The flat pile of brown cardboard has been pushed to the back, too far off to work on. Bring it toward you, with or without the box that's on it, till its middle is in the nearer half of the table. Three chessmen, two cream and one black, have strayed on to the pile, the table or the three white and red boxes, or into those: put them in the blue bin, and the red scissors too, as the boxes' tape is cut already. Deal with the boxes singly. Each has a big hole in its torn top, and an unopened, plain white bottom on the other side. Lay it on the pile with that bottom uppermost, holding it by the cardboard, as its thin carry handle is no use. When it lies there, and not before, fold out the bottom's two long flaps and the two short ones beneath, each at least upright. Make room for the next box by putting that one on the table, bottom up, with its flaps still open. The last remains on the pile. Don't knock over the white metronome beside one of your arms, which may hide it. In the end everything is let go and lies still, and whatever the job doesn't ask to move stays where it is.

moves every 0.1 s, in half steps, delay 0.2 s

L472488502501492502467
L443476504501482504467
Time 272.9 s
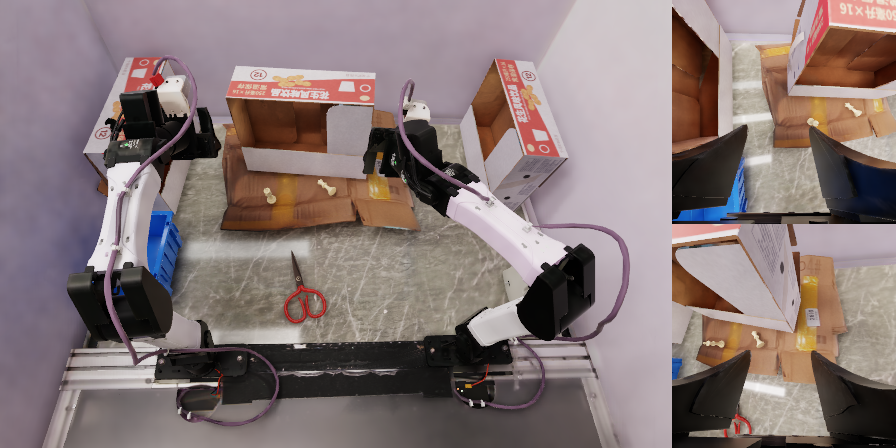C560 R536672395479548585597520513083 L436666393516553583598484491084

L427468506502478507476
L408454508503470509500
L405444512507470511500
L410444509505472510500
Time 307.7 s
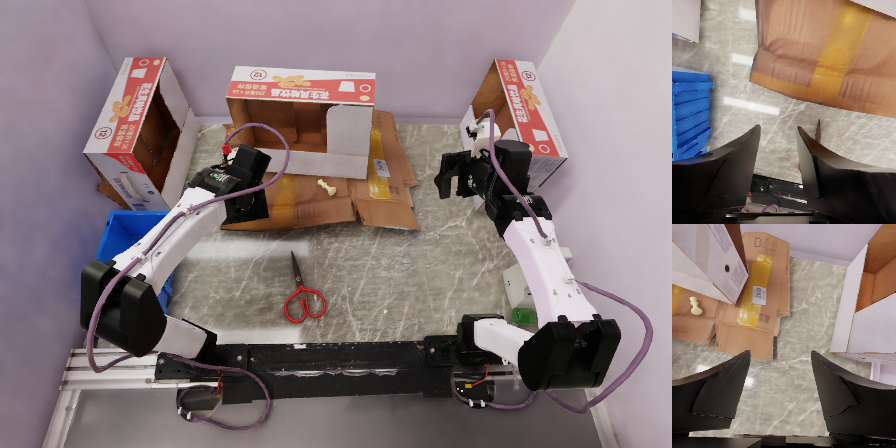C560 R577677387478551583597501525083 L461695365482581556597505524049

L565498561530474511500
L552502549524480509500
L548502550526478510500
L549500552528476510500
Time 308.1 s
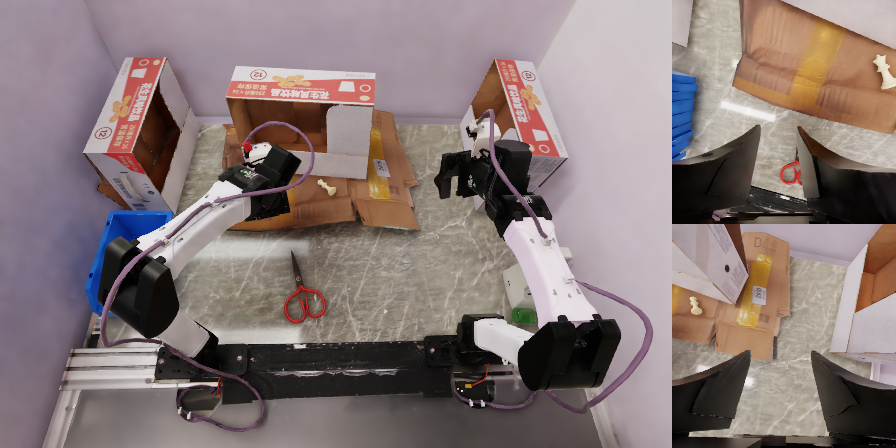C560 R577677387478551583597501525083 L471696370477577560595505530049

L567500557530476511500
L553504545524480511500
L546508541523480513500
L544506540525478514500
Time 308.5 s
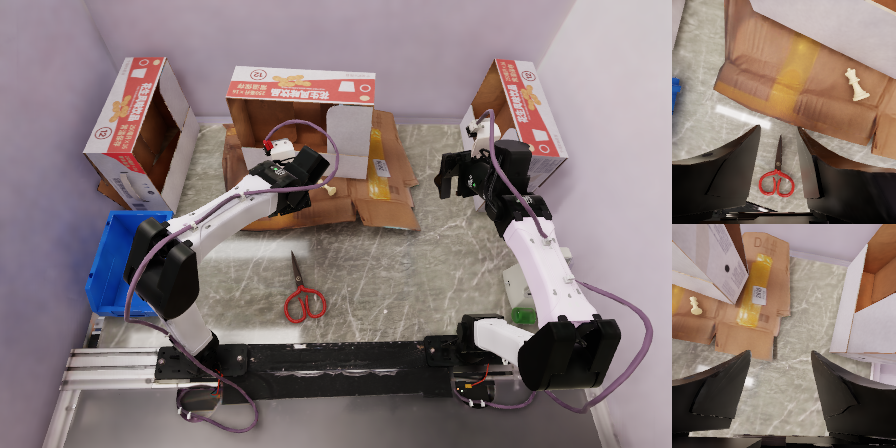C560 R577677387478551583597501525083 L482697376473571565594503535049

L561506547527478514500
L547510537523482515500
L544514534523482515500
L539514537523480515500
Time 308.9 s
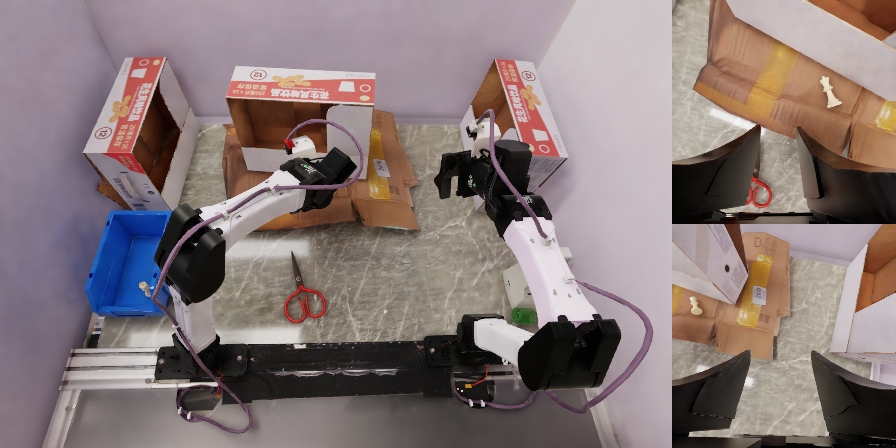C560 R577677387478551583597501525083 L492698381469566568591502541049

L552510544527480516500
L544512536523482515500
L532516526520484518500
L518512522518484518500
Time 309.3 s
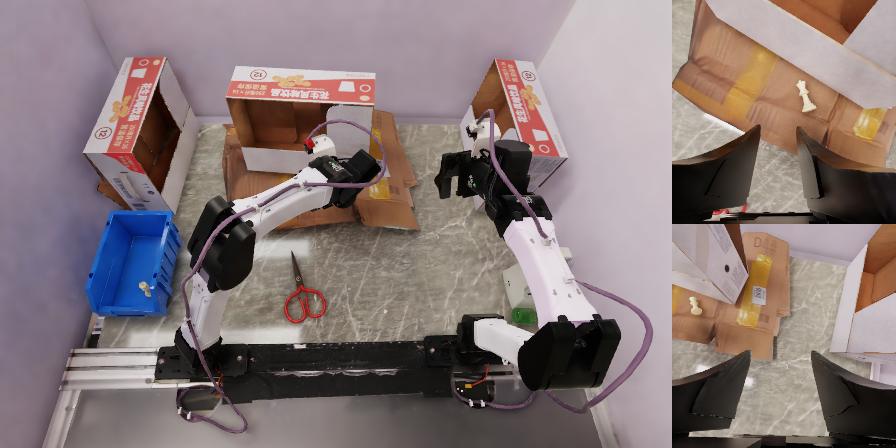C560 R577677387478551583597501525083 L502700386464561570589500546049

L515508525518486516500
L515510521518488518500
L509512517516490517500
L508510517514492517500
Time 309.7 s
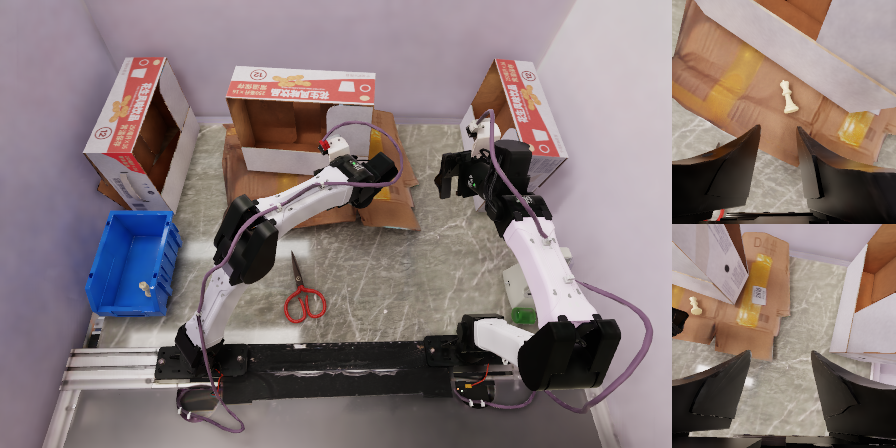C560 R577677387478551583597501525083 L509702389460558571587499550049

L504508514514492517500
L502508513514494517500
L504508514514494517500
L504510514514494517500
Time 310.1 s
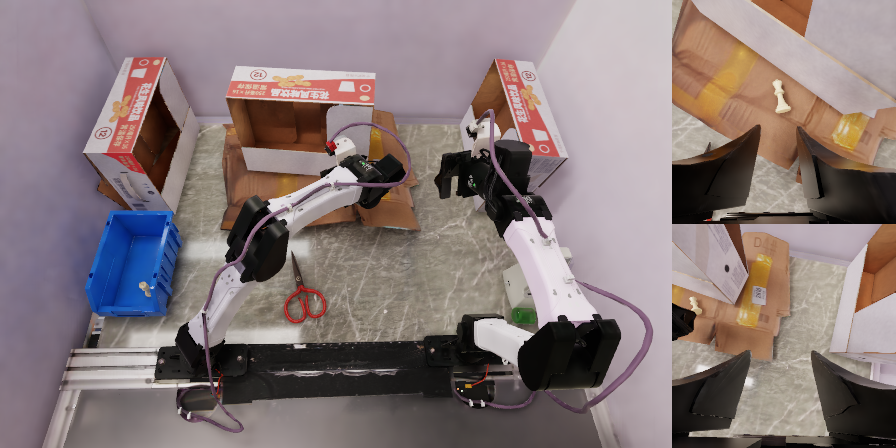C560 R577677387478551583597501525083 L512703391457556571585499552049

L500508513512494516500
L495506509512496516500
L490504505510496515500
L490502505510498515500
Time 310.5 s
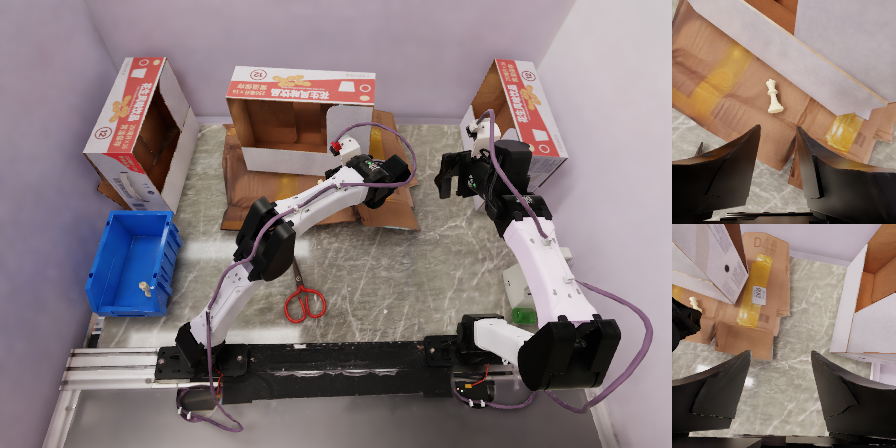C560 R577677387478551583597501525083 L514704392456555571584498553049

L491502508510498515500
L491502508510498515500
L493504508511498514500
L494502507507498511500
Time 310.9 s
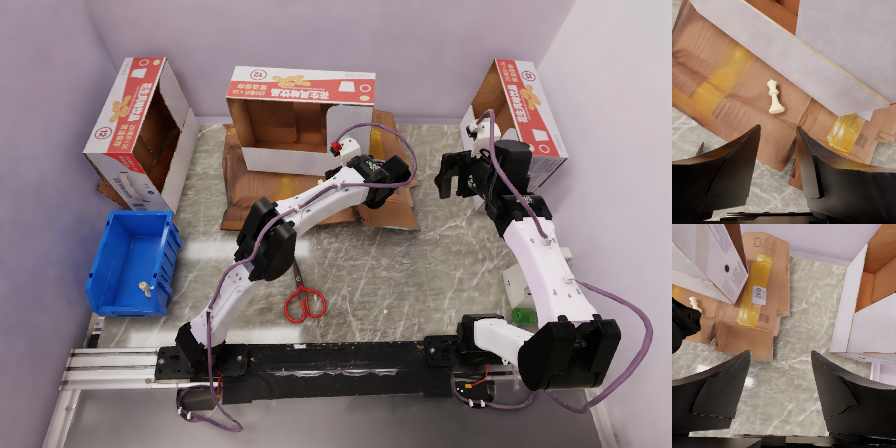C560 R577677387478551583597501525083 L513704392455554572584499554049

L494498505507498506500
L494494505
L497494503
hold
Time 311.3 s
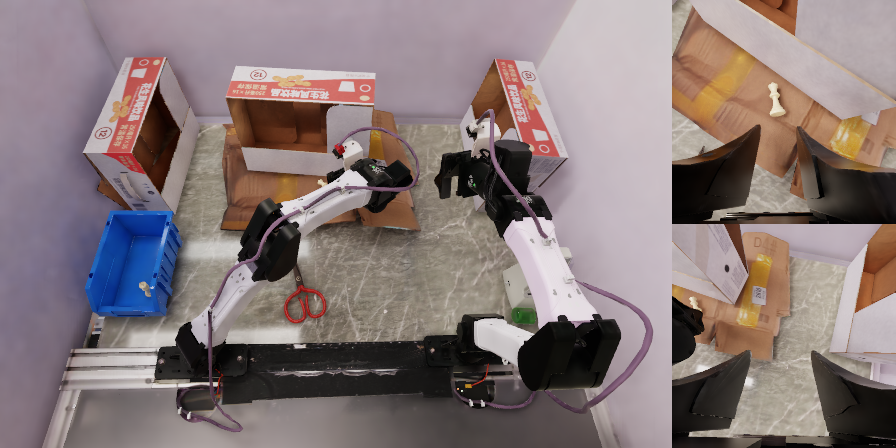C560 R577677387478551583597501525083 L513705392452549573584501554049

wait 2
L493516508499496498500
L487528515501494498500
L484536520501492498500
L485538516498494499500
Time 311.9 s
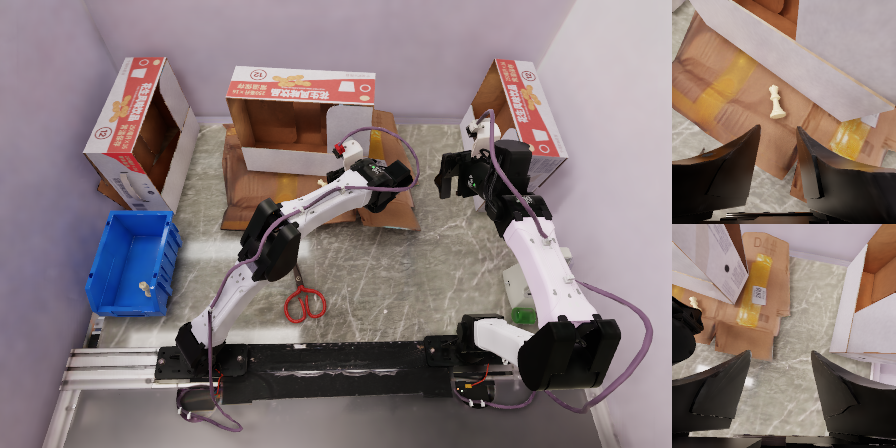C560 R577677387478551583597501525083 L513705393452548573584501555049

L480542519498494501500
L476544518497494503500
L476542518497496503500
L479538515495496503500
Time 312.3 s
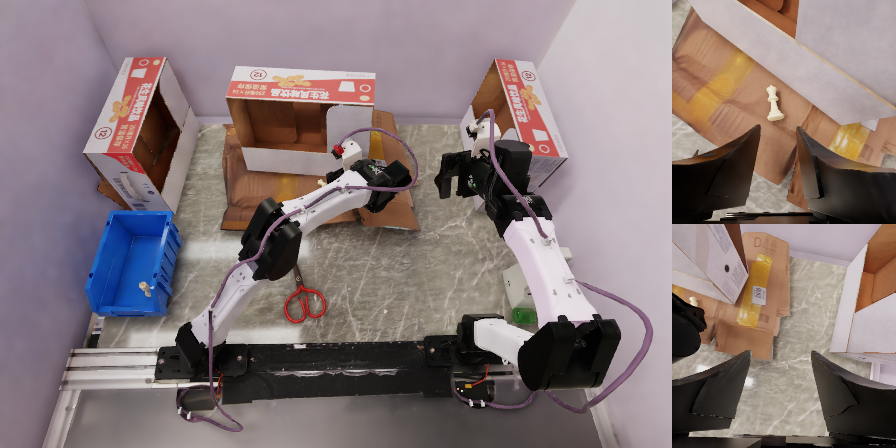C560 R577677387478551583597501525083 L512706394451548573583499556049

L479538515
L481534515
L481536515
L480536513494500505500
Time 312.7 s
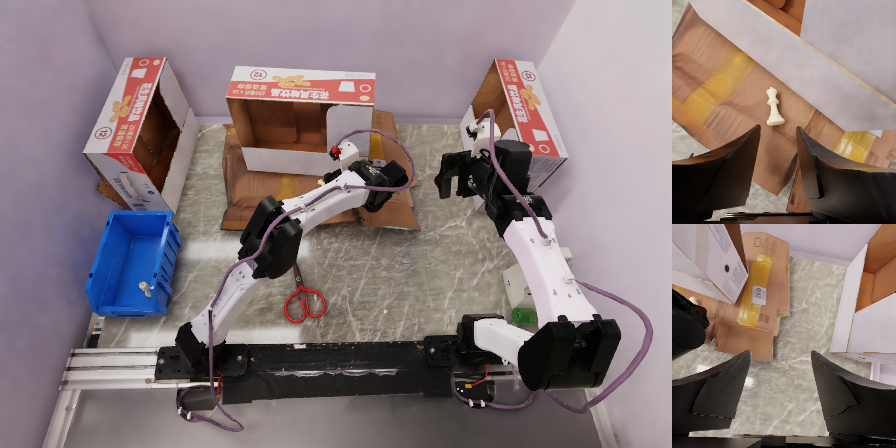C560 R577677387478551583597501525083 L511709396450548572582499557049

L481532509494500505500
L483528508494500505500
L486520506
L486518506
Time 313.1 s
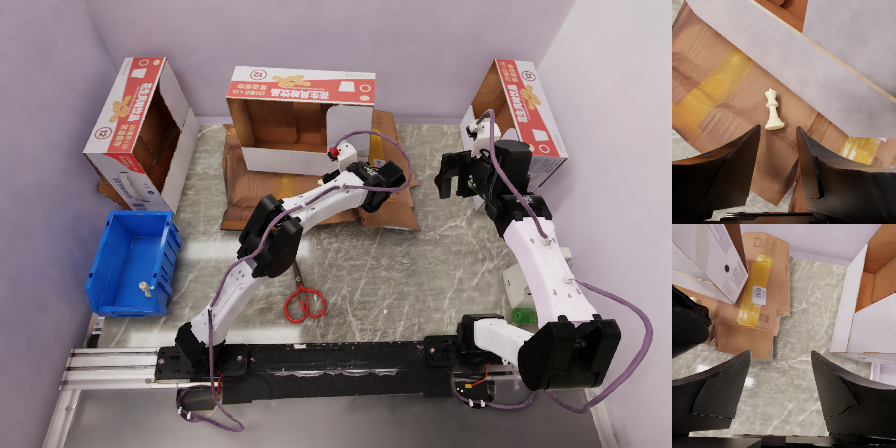C560 R577677387478551583597501525083 L510711397450547572582499557049

L484518504
L484518504495500503500
L486516504
L491510502
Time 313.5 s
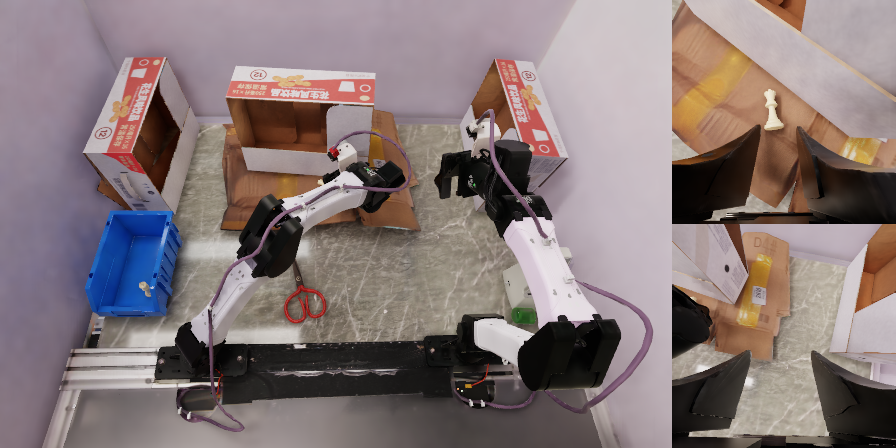C560 R577677387478551583597501525083 L510712397450547572582499557049

L496502501
L496502499
hold
hold
